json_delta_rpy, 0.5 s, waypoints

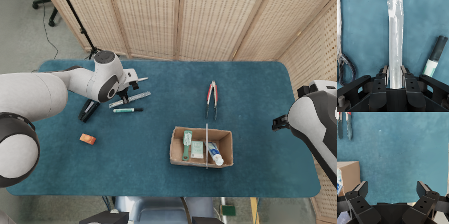R 429 -426 263, 2 1 -100, -3 -100 -1, 85. L 623 209 20, 0 0 -100, -91 -42 0, 22. Camera 229 -33 852, 37 2 -93, 6 -100 0

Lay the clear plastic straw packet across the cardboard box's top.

{"right": {"position": {"x": 0.6, "y": -25.1, "z": 0.2}, "rotation": {"roll": -0.6, "pitch": 1.5, "yaw": 1.3}}, "left": {"rotation": {"roll": 0.0, "pitch": 0.1, "yaw": 0.0}, "grip": 0.26}}
